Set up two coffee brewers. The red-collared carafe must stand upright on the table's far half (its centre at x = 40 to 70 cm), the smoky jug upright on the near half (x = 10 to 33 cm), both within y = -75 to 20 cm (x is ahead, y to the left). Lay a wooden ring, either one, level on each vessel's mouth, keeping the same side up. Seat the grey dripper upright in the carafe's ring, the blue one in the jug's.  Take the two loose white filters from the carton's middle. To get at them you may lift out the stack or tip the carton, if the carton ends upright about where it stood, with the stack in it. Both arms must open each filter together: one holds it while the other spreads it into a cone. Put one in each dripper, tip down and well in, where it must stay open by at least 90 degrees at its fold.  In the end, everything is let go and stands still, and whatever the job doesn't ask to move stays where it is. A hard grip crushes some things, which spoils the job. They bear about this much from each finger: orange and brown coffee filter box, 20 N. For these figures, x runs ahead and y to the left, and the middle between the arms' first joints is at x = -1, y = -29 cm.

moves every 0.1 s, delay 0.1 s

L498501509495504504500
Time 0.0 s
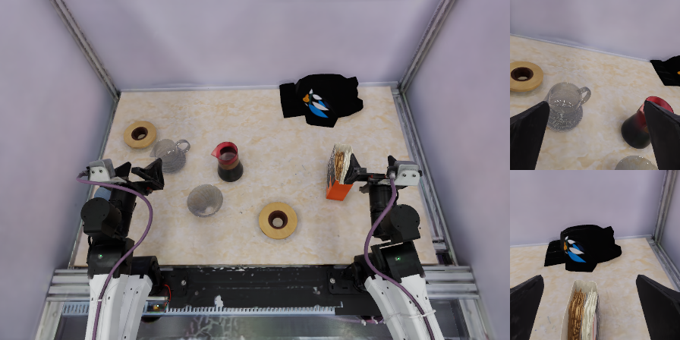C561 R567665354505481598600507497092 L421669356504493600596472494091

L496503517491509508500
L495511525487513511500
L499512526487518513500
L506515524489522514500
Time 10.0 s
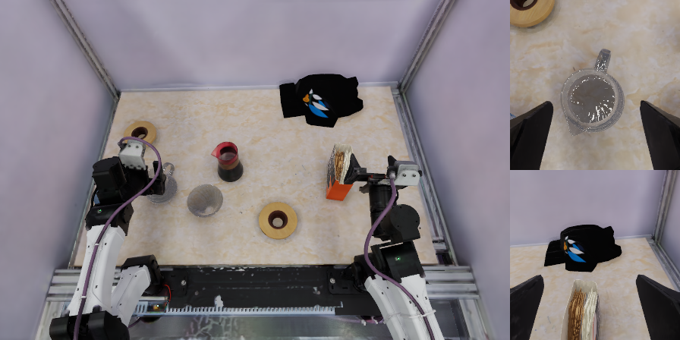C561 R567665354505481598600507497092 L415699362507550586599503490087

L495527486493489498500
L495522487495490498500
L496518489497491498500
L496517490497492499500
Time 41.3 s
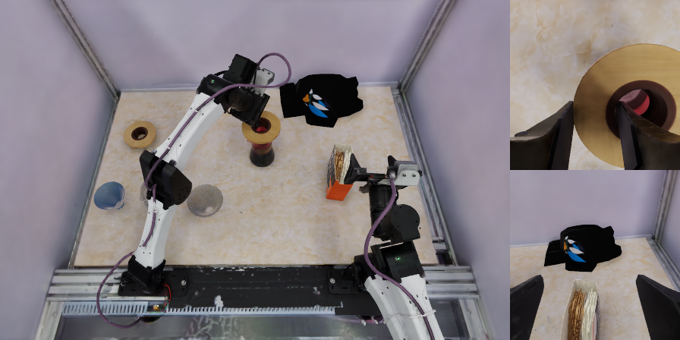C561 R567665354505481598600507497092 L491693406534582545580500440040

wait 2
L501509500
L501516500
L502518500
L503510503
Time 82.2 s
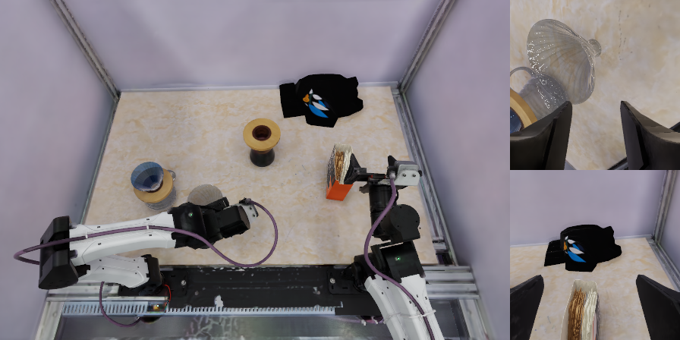C561 R567665354505481598600507497092 L461709330506581558540552424046

L497501499
L498500499
L498501499
hold
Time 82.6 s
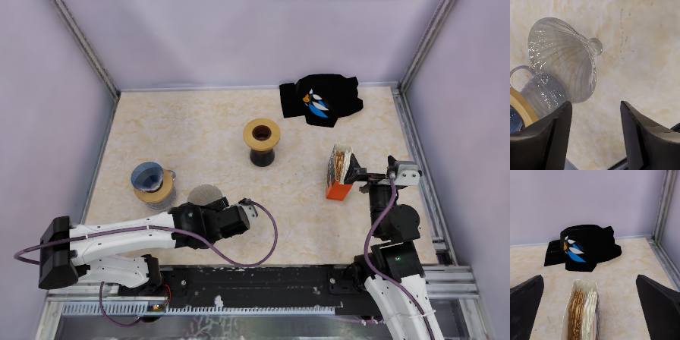C561 R567665354505481598600507497092 L460709330505581559539552424046

hold
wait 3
L501507506
L502514512
L503514513
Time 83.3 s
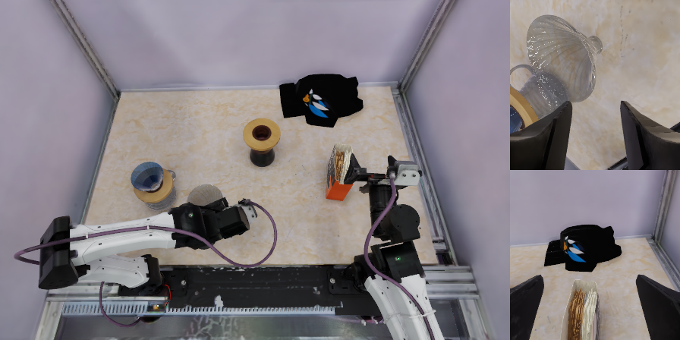C561 R567665354505481598600507497092 L459710330504581558539553424046

L506514515
L510511514500502497500
L510511513500502497500
L509508509499503497500
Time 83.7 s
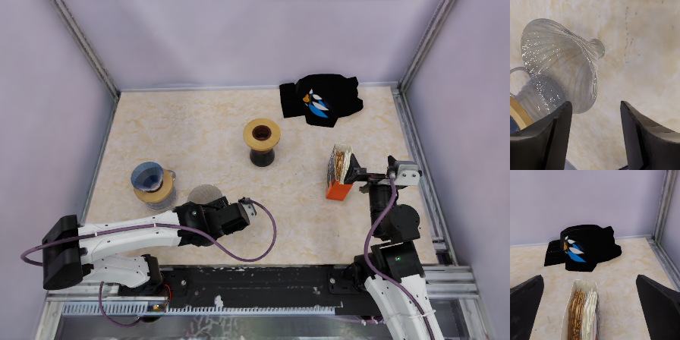C561 R567665354505481598600507497092 L458715334501581559539554425046

L509507508499503497500
L509507507499503496500
L508508508499502497500
L508509508499502497500
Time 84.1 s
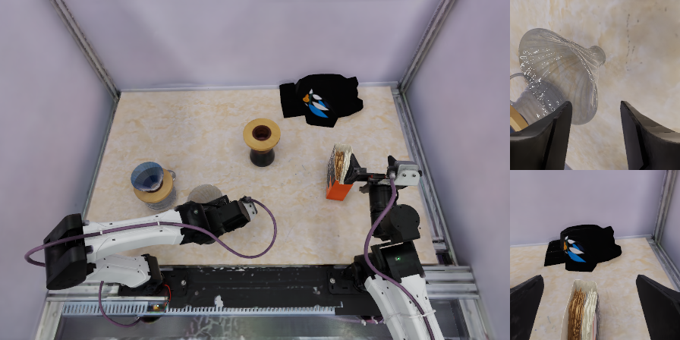C561 R567665354505481598600507497092 L459717335502581559538554425046

L508508508499502497500
L508506507499502497500
L508504506499502497500
L508502504499502497500
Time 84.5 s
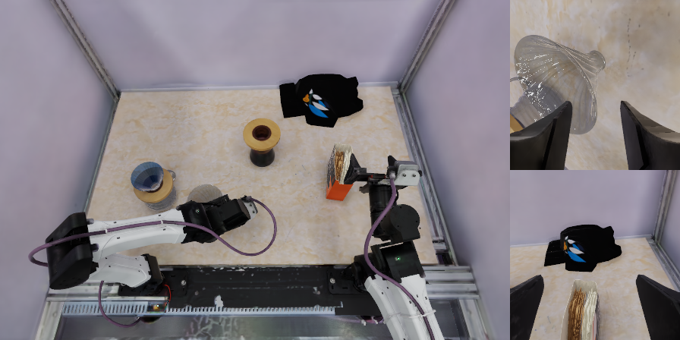C561 R567665354505481598600507497092 L459719337502581559538554425046

L507501503499502497500
L506501502499501497500
L506501502499501497500
L505501502499501497500
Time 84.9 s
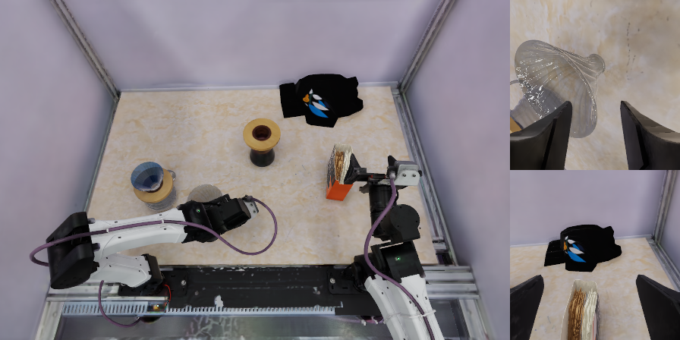C561 R567665354505481598600507497092 L460719337503581559538554425046

L504501501
L502501501
hold
hold
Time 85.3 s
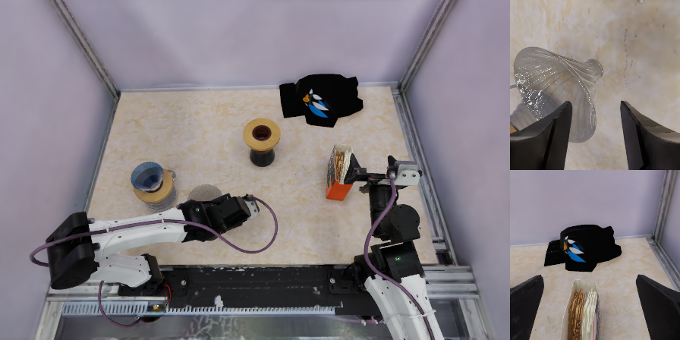C561 R567665354505481598600507497092 L461720338505581558538552424046

hold
hold
L499499500500500500460
L499499500500500500460
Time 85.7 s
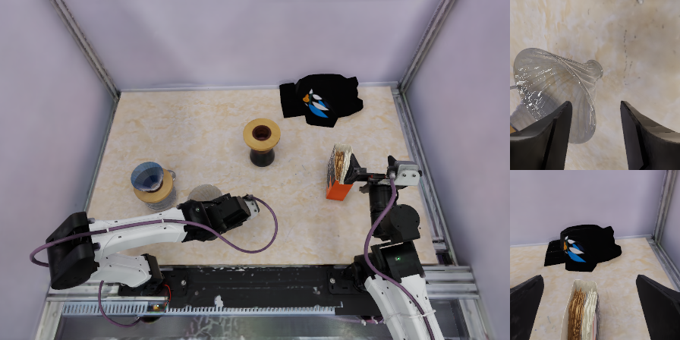C561 R567665354505481598600507497092 L461720338505581558538552424040

L499499500500500500466
hold
hold
hold
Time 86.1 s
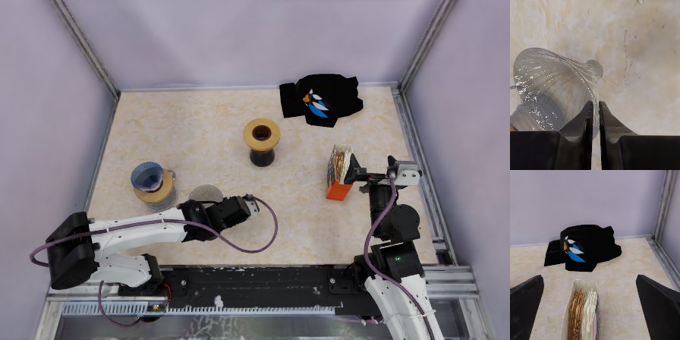C561 R567665354505481598600507497092 L461720338505581558538552424005

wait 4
L500496500
L500492500
L502479502500501501496
L504466506501502500496
L515449518501507499496
L524436529503511498496
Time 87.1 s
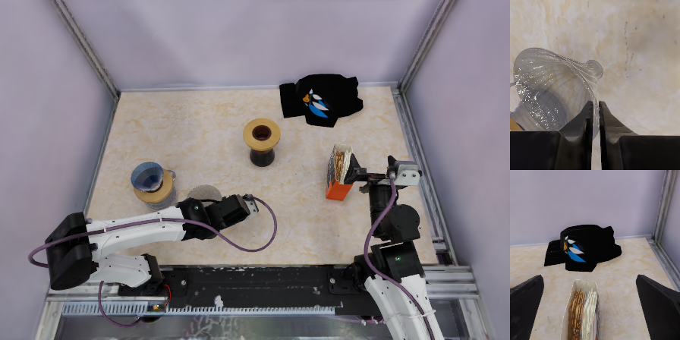C561 R567665354505481598600507497092 L460717338504583556536551422005

L528431536503515499496
L529433537502518501496
L529439536500520503496
L529442535500521504496
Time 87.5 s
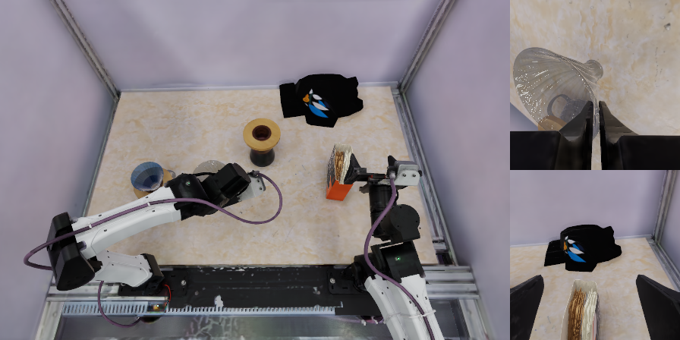C561 R567665354505481598600507497092 L468697348514581557531552420005

L531446536500522503496
L533450537500523502496
L533463537500523502496
L533473536500523502496
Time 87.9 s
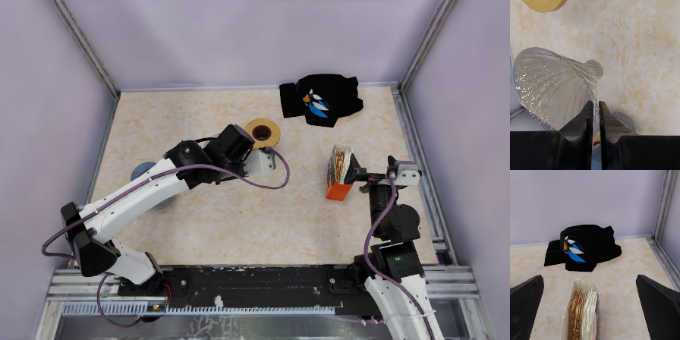C561 R567665354505481598600507497092 L476681360522581554515552416005

L529482530500521501496
L531488531501521500496
L533491533502521498496
L535492535502520497497
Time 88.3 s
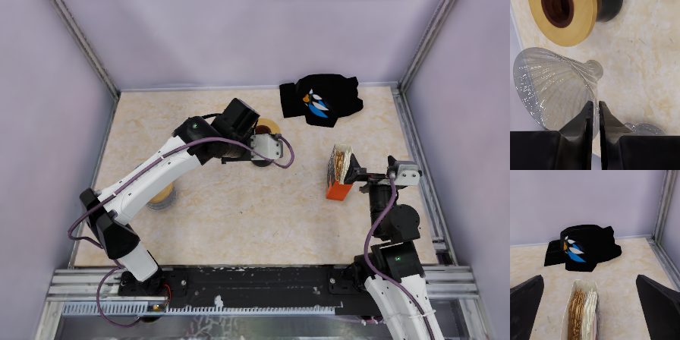C561 R567665354505481598600507497092 L483678370529583547499550413005

L529491527503516497497
L528491523503514496496
L525490519503513496496
L525488521504512495496
